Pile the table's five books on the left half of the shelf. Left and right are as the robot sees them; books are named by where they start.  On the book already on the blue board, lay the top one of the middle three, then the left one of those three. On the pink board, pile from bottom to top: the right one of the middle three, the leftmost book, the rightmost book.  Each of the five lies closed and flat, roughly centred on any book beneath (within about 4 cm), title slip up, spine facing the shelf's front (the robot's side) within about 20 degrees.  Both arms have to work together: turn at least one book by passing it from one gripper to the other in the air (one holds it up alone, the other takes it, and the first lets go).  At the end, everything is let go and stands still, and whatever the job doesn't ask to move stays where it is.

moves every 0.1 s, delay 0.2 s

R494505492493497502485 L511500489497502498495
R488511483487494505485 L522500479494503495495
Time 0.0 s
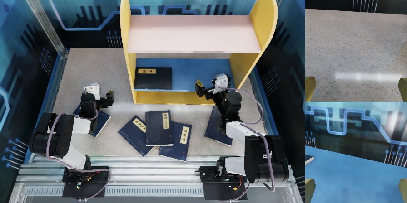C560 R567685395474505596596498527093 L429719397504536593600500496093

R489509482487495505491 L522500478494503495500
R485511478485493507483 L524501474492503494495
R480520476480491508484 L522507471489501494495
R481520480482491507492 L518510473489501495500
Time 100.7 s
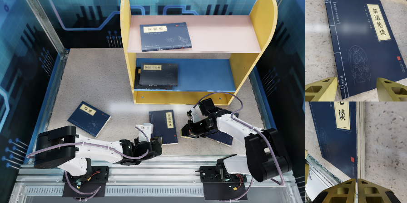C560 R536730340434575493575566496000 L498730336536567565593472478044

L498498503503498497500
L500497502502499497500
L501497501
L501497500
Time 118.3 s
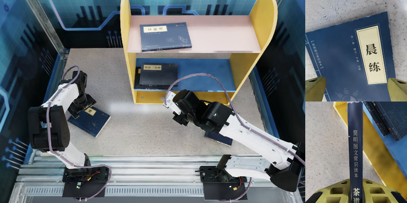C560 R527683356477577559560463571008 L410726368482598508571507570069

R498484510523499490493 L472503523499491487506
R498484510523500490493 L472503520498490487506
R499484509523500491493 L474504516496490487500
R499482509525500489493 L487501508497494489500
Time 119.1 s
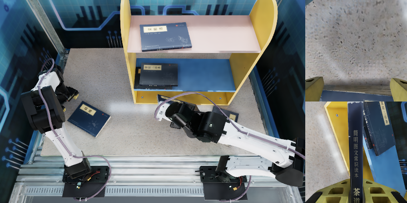C560 R523678354482562577535431564008 L390731379492600503556502583074

R499473506530499487493 L510494500500500493500
R498473508530499488493 L508495501500500495500
R497473510529500489493 L506497500500500496500
R495477520524502492493 L503499500
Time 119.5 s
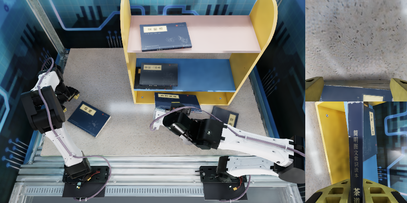C560 R520674354482547586517415550008 L392730379496600503556500583074

R492480529520503495493 L502500499
R490485540515504499493
R488495546510505500493
R485500540507503501493
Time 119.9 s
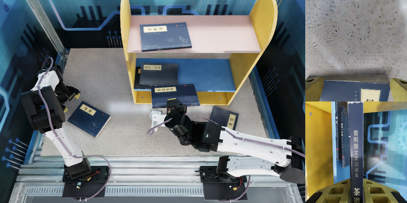C560 R517670358481533592504406534008 L393729379499600502556499583074

R481501538504500504493
R480496540504500506493
R482491538504501508493
R479490539504501509493
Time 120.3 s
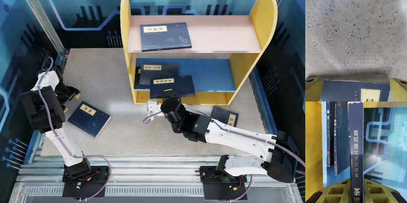C560 R515674370485533593499406534008 L393729379499600502556499583074

R478492539502501509493
R481492533502501508493
R482496534501501507493
R483497532501501507493
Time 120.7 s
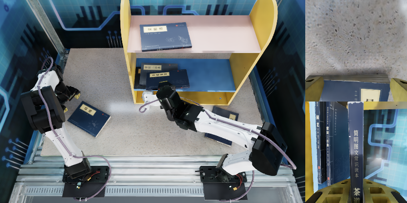C560 R510676382485537592499407537008 L393729379499600502556499583074

R484497530501502507493
R487500527500502506493
R488501522500502506493
R490501521500503505493
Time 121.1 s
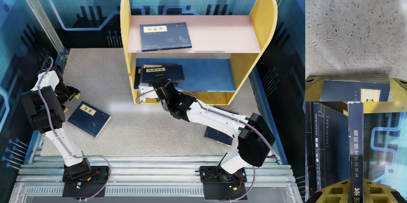C560 R506678391484540590500409541008 L393729379499600502556499583074

R493503518500503505493
R495505515499503504493
R496506513499504504493
R496506512499504504493
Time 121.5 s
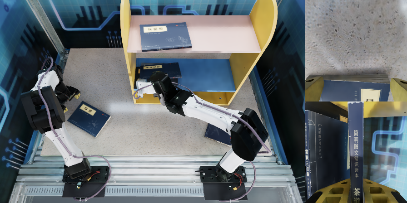C560 R503679396482542589501410543008 L393729379499600502556499583074

R496506511500504504493
R497507511500504504493
R498505511500504504493
R498502510501504504493
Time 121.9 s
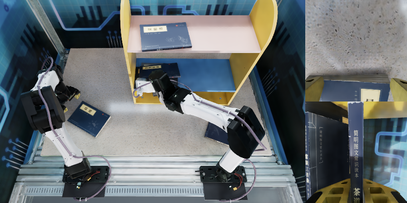C560 R503682397482544588501411545008 L393729379499600502556499583074

R499500508501505504493
R499499507502505504493
R499499507502505504493
R499500507502504504493
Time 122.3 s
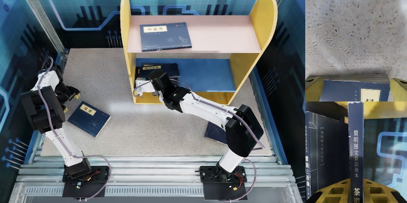C560 R502683398482546587501412547008 L393729379499600502556499583074

R499499506502504503493
R500498505503504502493
R501497504503503501493
R502497503502502501493
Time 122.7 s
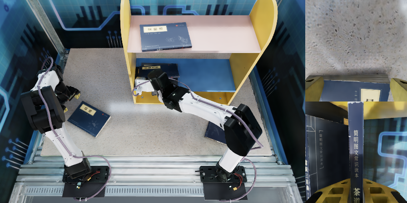C560 R502683399482546587504412547008 L393729379499600502556499583074

R501497501
R501497501
R501497501
R500498500
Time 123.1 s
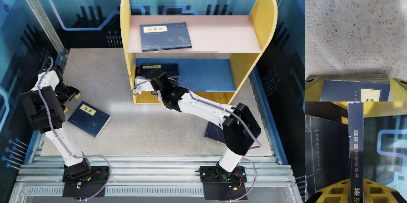C560 R502683400484545588505411546008 L393729379499600502556499583074

hold
hold
hold
hold
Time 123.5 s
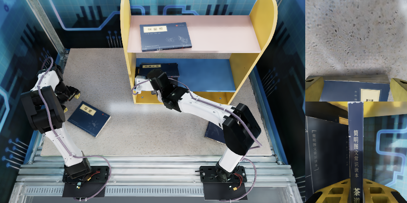C560 R502683400484544588506411545008 L393729379499600503556499583074

R500500501499500500518
R500501502497500500518
R500502504495500500527
R500504505492500499514
R500517502487499498507
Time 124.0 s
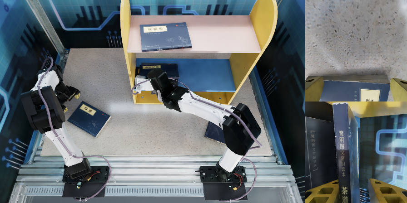C560 R502682401484543589507411545028 L393729379499600503556499583074

R500531498483498496500
R500536480484497496500
R499533463487497496500
R499527462490497496500
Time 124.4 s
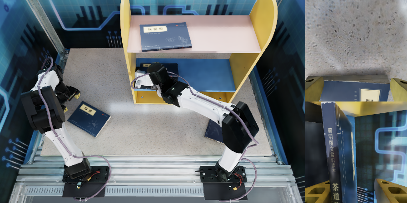C560 R502681404485546587510413548038 L393729379499600503556499583074

R501521454491497496500
R502508452494498498500
R506504459496499498500
R507505470496500497500
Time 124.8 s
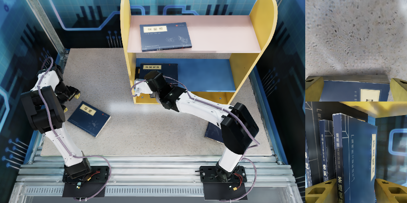C560 R501688396484553583508416554038 L393729379499600503556499583074

R509515480496500496500
R510526482495500495500
R508528477495499495500
R503520475497499497500
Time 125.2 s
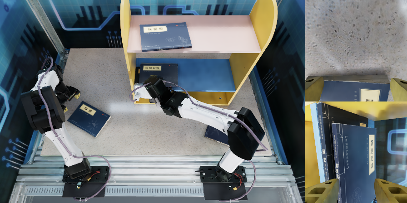C560 R501688390484552584509416554038 L393729379499600503556498583074

R503509464498499499506
R507503455498499500506
R511500451
R515503452495502502500
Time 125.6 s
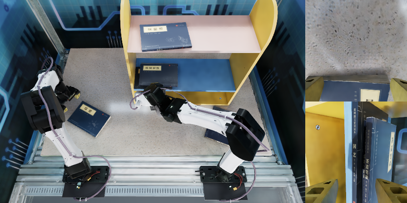C560 R501694383485555582507418556042 L393729379499600503556498583074

R518512454490505503500
R520520461485507505493
R521524467482509507493
R521526472480509509491
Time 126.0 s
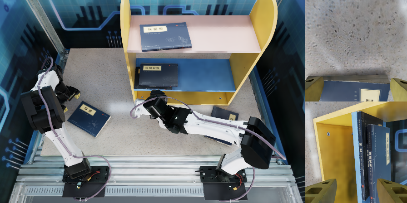C560 R501690372480553582515419556042 L393729379499600503556498583074

R519527471478509510494
R516527470476507512491
R515527470475507513494
R516527470475507513491
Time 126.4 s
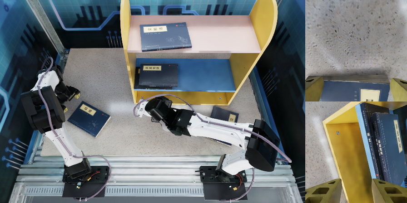C560 R505692368480560578534430563031 L393729379499600503556498583074

R516527470475507513494
R517527471475507513491
R517527471475507513494
R516526471475507513492
